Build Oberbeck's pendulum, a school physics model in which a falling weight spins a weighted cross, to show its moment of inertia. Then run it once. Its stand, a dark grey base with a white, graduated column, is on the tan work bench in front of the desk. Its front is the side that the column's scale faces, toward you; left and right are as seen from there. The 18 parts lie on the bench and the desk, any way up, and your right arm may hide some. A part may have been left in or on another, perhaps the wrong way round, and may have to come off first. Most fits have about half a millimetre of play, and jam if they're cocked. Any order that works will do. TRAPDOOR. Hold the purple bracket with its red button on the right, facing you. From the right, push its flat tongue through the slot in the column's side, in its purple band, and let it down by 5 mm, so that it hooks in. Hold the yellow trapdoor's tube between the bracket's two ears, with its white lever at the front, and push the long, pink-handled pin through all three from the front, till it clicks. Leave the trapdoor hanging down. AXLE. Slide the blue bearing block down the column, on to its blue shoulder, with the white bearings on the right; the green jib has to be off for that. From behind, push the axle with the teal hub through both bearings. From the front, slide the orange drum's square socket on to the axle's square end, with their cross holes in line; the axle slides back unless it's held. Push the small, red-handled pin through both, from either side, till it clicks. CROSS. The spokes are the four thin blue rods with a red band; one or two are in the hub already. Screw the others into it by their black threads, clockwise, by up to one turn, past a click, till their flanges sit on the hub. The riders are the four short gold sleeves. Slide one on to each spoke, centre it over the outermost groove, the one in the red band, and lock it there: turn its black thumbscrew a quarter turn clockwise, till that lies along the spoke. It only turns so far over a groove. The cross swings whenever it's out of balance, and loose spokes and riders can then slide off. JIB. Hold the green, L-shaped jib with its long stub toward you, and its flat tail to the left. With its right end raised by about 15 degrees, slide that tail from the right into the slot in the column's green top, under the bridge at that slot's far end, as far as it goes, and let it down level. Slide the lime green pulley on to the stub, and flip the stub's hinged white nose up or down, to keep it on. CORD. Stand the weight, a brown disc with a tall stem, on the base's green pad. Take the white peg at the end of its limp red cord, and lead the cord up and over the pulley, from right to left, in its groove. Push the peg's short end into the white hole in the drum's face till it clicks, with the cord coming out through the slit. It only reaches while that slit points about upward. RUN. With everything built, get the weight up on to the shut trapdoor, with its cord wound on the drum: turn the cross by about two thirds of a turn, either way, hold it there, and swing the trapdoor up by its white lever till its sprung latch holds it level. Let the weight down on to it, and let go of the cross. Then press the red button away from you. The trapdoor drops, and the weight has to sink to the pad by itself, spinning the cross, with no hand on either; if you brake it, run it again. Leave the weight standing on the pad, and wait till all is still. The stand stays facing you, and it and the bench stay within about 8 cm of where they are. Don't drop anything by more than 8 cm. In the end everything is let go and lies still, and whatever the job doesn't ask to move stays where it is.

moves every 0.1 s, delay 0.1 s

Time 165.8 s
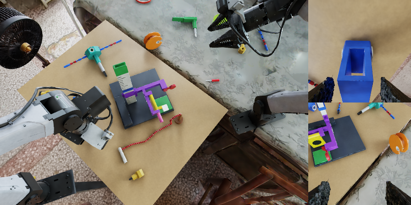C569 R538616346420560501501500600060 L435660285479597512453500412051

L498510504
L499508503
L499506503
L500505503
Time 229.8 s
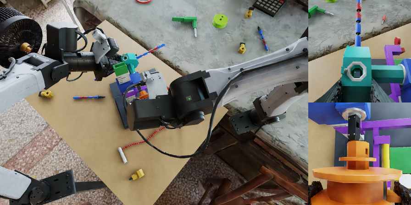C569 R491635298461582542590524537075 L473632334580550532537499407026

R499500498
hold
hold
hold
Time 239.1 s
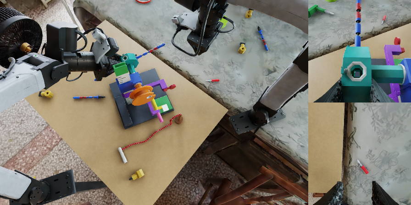C569 R536634348502600504557496582032 L473632334580551532538498407026

R522510493487483512500
R523510493488483515500
R522511491488481518500
R516509488490484517500
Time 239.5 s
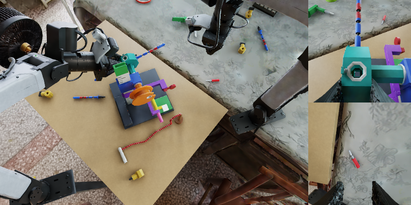C569 R547638350498600492546508588032 L473632334580551532538498407026

R517509489492484521500
R517510488493483524500
R521513485494483528500
R521512485497483530500
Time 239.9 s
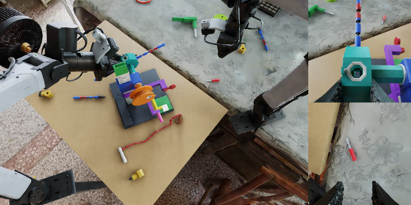C569 R560644350486597480534523591032 L473632334580551532538498407026

R513511483501482532500
R509509483505483534500
R504509484509484534500
R501508485512486534500
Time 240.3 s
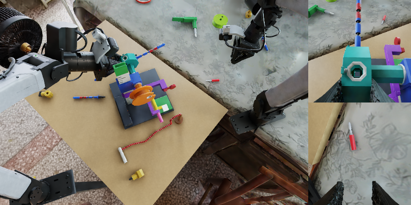C569 R570650346467591477518530594032 L473632334580551532538498407026

R496507487516488532500
R494505488519490531500
R491505491521493529500
R490505493522495528500
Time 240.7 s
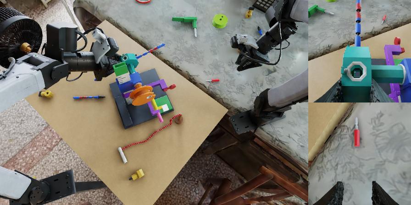C569 R574655343451585482506523597032 L473632334580551532538498407026

R484508494522497525500 L501500500498500506500
R481509495520498522500 L501499500496500511500
R479505497518499519500 L501498501495500513500
R479502501514500516500 L500500500495499513500
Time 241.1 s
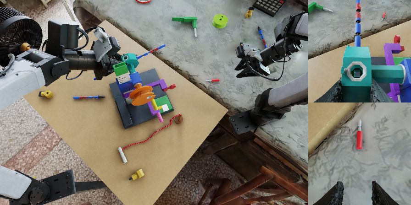C569 R574661340438578492500510600032 L473632334578555530537498407026

R479499502510501513500 L500500500496499512500
R479498501507501511500 L499500500497498510500
R479498499505502510500 L499500500497498509500
R478498497503501510500 L499500500497498509500
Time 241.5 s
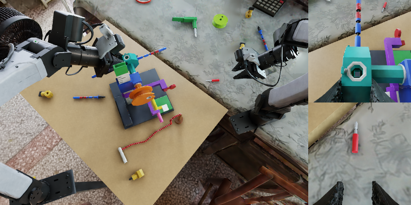C569 R572664341435576498498501600032 L474631334572564527537498407026

R479498496501502510500 L500499500497498509500
R479497496501503510500 L499500500497498509500
R481496495500503510500 L499500500498498507500
R483494495499503510500 L499500500499499505500
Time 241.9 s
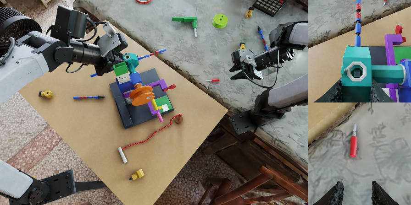C569 R570665341434576499497499600032 L474631334568568525537498407026

R485492496500503510500 L499500500500499503500
R485492495499503510500 L499500501500499503500
R485492494499503510500 L499499501500499503500
R485492494499503510500 L499499501500499503500
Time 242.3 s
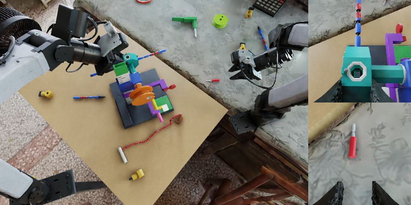C569 R570666341434575500498499600032 L474631334567570525537498407026

R486492495500502509500
R489492498500502508500
R492494499500501506500
R495497499500501504500
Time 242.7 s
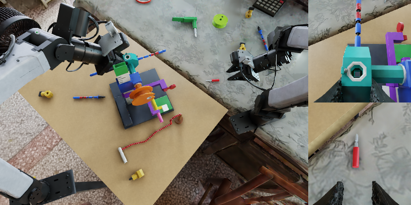C569 R567664340429570501500499600032 L474631334566571525537499407026

R498499499
hold
hold
hold
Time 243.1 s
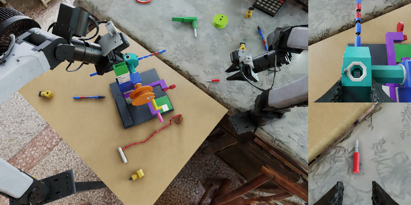C569 R566664340427569501501500600032 L474631334566571525537499407026

hold
R496508505501501498500
R492515509501503497500
R491517510501504497500
R492515508501503498500
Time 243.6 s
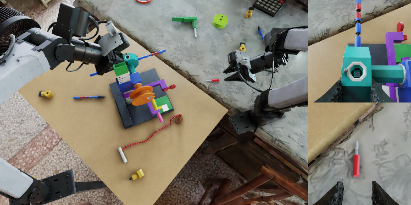C569 R563666340428570500501500600032 L474631334566571525537499407026

R493512507
R492511503500501499500
R494509503
R495507503
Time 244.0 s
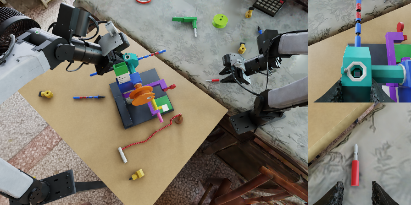C569 R561669340429570501501500600032 L474631334566571525537499407026

R496508502500500500500
R495509499
R496507500
R495506500
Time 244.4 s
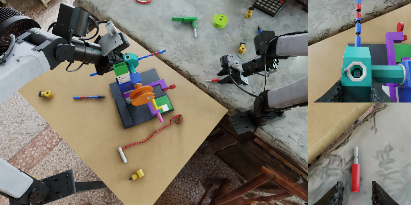C569 R559671339429570501501500600032 L474631334566571525537499407026

R495506501
R496505501
R498504502
R499503503
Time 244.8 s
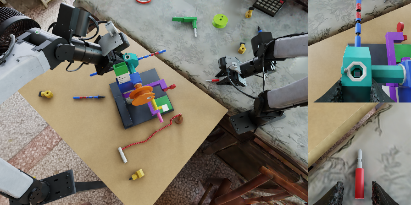C569 R558671339429570500501500600032 L474631334566571525537499407026

R499502503
R499502502
R499502502
R500502501
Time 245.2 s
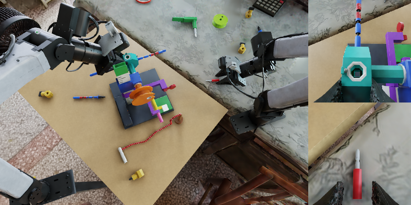C569 R558671340429570501501499600032 L474631334566571525538499407026

R500502500
hold
hold
R500502499499499500500
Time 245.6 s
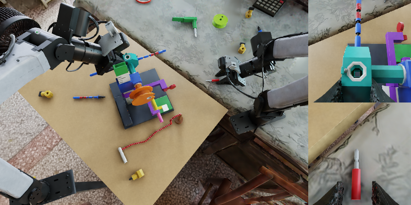C569 R558672340429570501501500600032 L474631334566571525538499407026

R500503499499498500500
R500503499
R502503500
R503503500501498498495
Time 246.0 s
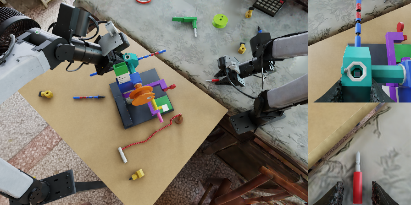C569 R557672339427568500501501600032 L474631334566571525538499407026

R504503500501498497495
R504503500501498497490
R504503500501499497490
R504503500501499497490
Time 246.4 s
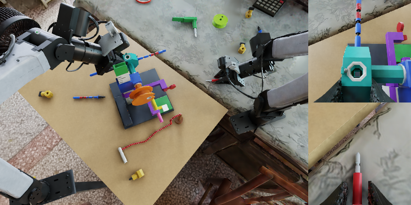C569 R557672339426568500500501600019 L474631334566571525538499407026

R504503500501499497491
R504503501501499497492
R504502502501500497494
R504503502501500497495
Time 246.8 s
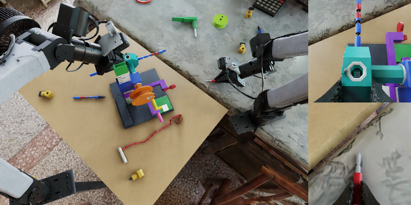C569 R557672339426568499499501600008 L474631334566571525538499407026

R504502503501500497495
R504502503501500497495
R504503503501501497495
R504502503501501497505
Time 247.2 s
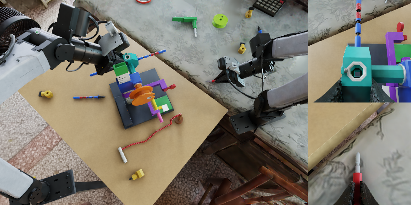C569 R557672339426568499499501600008 L474631334566571525538499407026

R504503503500501497500
R504503503500501497500
R504502503500501497500
R504503503500501497500
R503502503
R503502503
R503502502
R503502502
R503502502
R503495503501500498500 L497505503500499502500
R503489505 L495510506501498504500
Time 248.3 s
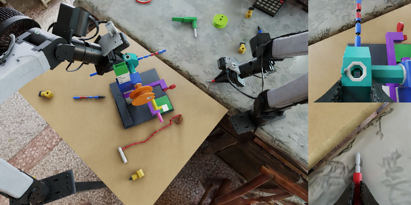C569 R557672339427568499499501600008 L474631334566571525538499407026

R502485503 L495510506501498503500
R501481501 L495510506500498503500
R497475495499500502500 L495510505500498503500
R494471491496499503500 L495510505500498503500
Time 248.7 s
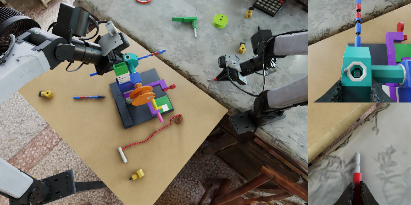C569 R559670340431572499499500600008 L474631334565571525538499407026

R492461492495500504500 L495510505500498503500
R491452492494501505500 L495510505500498503500
R491459492495501505500 L495510505500498503500
R483460491492499506500 L495509505500498503500
